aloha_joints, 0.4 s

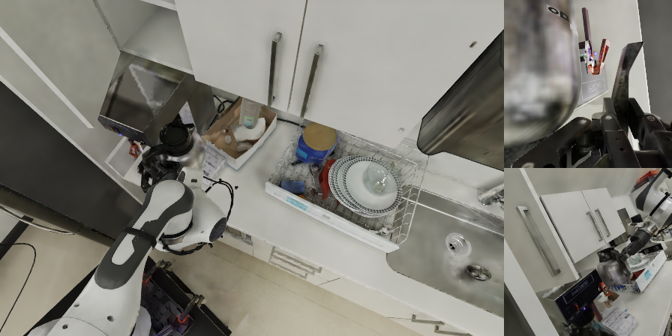R joints 52 -31 -50 -145 61 120 -110, 430 208 428, 6 96 -26, -98 11 16, 18. Camera 338 -293 1185, 34 29 -89, 64 -77 -1
[0.909, -0.535, -0.872, -2.531, 1.073, 2.087, -1.914, 0.21]

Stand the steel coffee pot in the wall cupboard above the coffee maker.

[0.861, -0.615, -0.701, -2.380, 1.037, 2.141, -1.630, 0.00]
